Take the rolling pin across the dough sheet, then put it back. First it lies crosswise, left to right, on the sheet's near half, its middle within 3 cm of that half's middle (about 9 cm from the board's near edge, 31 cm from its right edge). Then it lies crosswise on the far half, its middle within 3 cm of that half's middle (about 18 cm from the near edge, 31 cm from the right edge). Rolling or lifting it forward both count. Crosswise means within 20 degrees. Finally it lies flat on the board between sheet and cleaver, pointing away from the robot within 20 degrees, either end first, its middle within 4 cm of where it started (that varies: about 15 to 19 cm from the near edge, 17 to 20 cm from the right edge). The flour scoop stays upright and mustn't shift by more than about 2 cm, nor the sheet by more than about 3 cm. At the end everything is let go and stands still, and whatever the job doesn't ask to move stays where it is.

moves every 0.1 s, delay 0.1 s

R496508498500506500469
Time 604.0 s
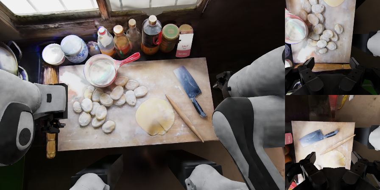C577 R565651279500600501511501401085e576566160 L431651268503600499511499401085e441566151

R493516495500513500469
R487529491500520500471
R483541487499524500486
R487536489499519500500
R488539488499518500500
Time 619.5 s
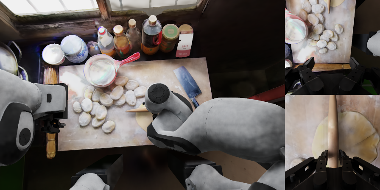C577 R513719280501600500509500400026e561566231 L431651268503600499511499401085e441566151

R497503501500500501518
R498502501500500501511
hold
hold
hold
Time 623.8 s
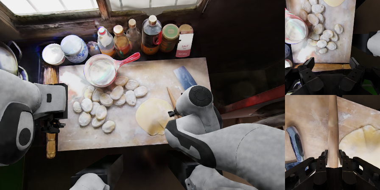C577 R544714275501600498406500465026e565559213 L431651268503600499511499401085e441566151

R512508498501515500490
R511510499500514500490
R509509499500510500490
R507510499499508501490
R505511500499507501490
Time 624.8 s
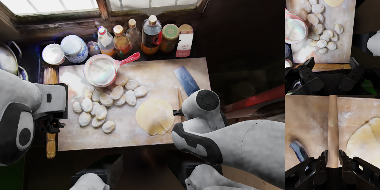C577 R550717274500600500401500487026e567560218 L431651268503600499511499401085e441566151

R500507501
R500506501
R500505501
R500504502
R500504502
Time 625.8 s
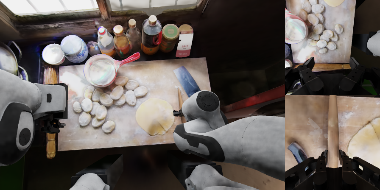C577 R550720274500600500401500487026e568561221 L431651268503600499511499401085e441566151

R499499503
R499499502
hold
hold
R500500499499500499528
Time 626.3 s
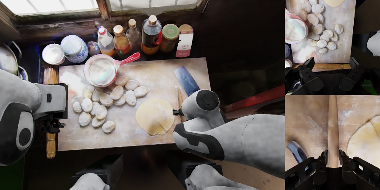C577 R550720275500600500401500488026e568561221 L431651268503600499511499401085e441566151

R500500499499500499528
R500498499499500499528
R500497499499500500519
R500489499499500500508
R500480498
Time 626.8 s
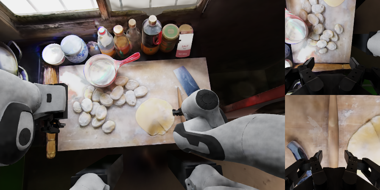C577 R550720275500600499401500488054e568561220 L431651268503600499511499401085e441566151

R500466498
R500453498
R501444498502498498531
R501440497503497498531
R501445495503498499529
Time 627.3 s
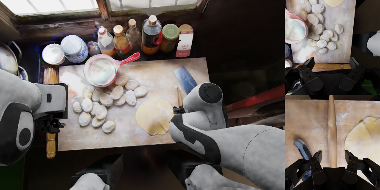C577 R549710276500600496401499489062e566559209 L431651268503600499511499401085e441566151

R502452494503498500517
R502465494503498501505
R502475493502498501500
R501486493
R501493492
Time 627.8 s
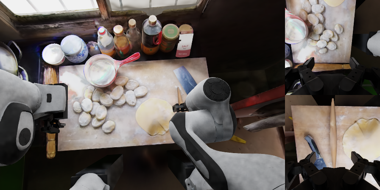C577 R549696277502600499401502489085e565558190 L431651268503600499511499401085e441566151

R500496492
R500497492
R500497492
R500497492
R501497493
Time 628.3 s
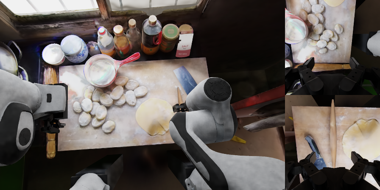C577 R549695276501600498401501488085e565558188 L431651268503600499511499401085e441566151

R502497494
R502498496
R501499498
hold
hold
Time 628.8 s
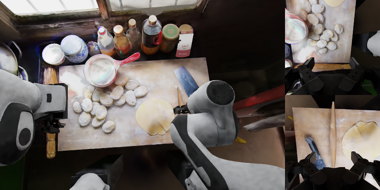C577 R550694274501600499401501487085e565559185 L431651268503600499511499401085e441566151

hold
hold
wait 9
R499501502
R499500502
R499499503
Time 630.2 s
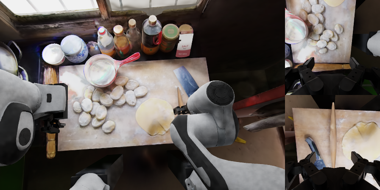C577 R550695274501600499401501487085e565559185 L431651268503600499511499401085e441566151

R500499502
hold
hold
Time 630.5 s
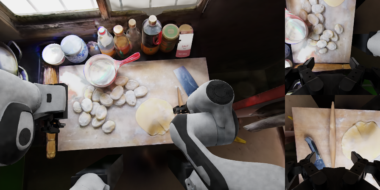C577 R549695275500600499401500487085e565559185 L431651268503600499511499401085e441566151

done
